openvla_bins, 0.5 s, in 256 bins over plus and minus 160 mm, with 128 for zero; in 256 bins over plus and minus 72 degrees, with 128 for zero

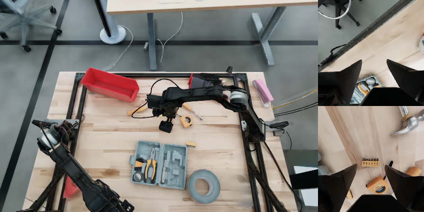R 57 70 1048, 1 45 89, 32 -85 42, 65. L -182 392 854, 2 43 90, -83 -50 26, 65. Camera 1014, -2 -43 -90

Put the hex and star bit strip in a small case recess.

128 135 143 128 128 128 208 128 128 128 128 128 128 206
